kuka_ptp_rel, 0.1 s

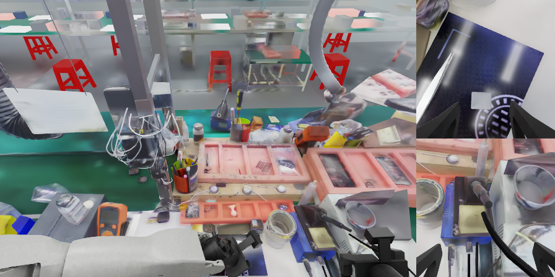R joints 43 -37 -8 142 -44 -41 -32, 360 -319 221, 79 -9 -61, 0 -99 14, 89. L joints 50 39 -97 -108 64 41 -16, 397 -43 38, 20 -44 -87, -90 -43 1, 50. Torso joints -256. Base. Camera 158 60 789, 74 1 -67, 1 -100 0

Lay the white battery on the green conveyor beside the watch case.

L: PTP_REL {A1 -0.13, A2 -0.08, A3 0.20, A4 0.49, A5 -1.73, A6 -0.07, A7 1.43}
L: GRIP(50.2)
